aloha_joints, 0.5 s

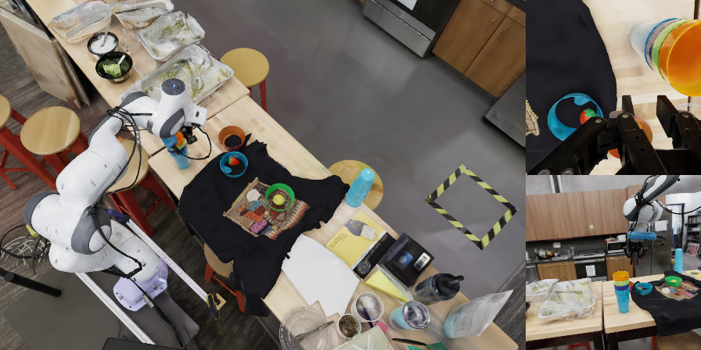R joints 3 -22 13 -131 10 115 25, 438 151 280, 5 12 -99, 26 96 13, 29. Camera 19 -553 1449, 36 29 -89, 64 -77 1
[0.045, -0.382, 0.219, -2.290, 0.180, 2.002, 0.438, 0.33]

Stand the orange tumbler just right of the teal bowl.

[0.068, -0.406, 0.272, -2.301, 0.196, 1.984, 0.537, 0.33]
